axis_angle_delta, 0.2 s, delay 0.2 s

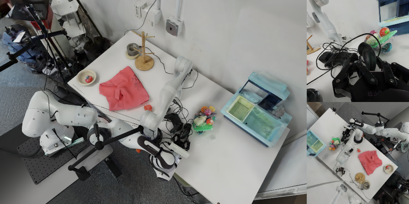R 635 -526 44, 91 38 -16, 33 -91 -24, 48. Camera 194 -710 1355, 29 35 -89, 77 -64 0

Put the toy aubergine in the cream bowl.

position: -1.6 -1.5 6.3; rotation: 0.74 -0.62 -0.26 23.2; gripper: 0.8
